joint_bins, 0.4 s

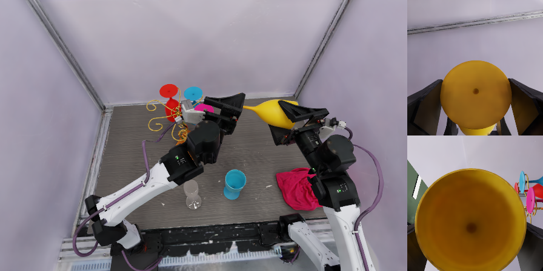R joints 7 46 69 -21 -7 95, 271 -214 484, 97 24 4, 2 9 -100, 87. L joints -63 93 104 -10 -43 -82, 300 -91 499, 93 -36 1, -5 -11 99, 75. Camera -96 26 979, 53 -3 -85, -7 -100 -1

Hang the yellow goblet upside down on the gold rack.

66 113 121 119 46 132 255 128 128 129 128 128 129 158
